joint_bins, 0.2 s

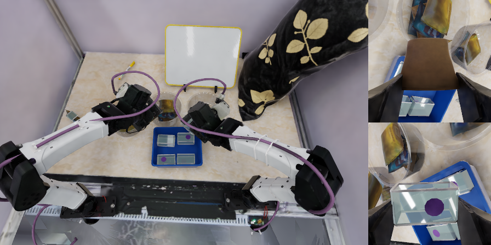R joints 44 72 46 -23 23 78, 270 -93 137, 69 15 -71, -45 -68 -58, 75. L joints -42 84 65 -32 -18 -71, 301 56 164, 64 -18 -75, 38 -77 51, 68. Camera -123 -47 864, 49 -2 -87, -5 -100 0

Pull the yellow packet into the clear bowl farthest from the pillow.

139 140 139 116 131 112 101 132 129 125 127 112 142 190
